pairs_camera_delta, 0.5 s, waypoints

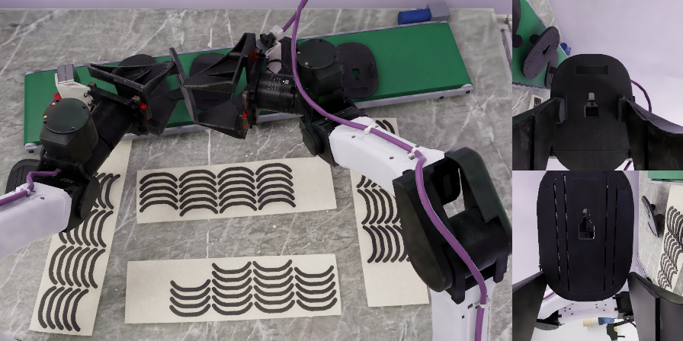R -88 -109 774, -97 -17 16, 5 53 85, 81. L -138 -138 794, 44 -76 49, -1 -54 -84, 64. Camera 863, 2 -39 -92

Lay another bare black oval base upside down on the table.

R: position x=+1 y=+0 z=-1 grip=-15 | L: grip=+22
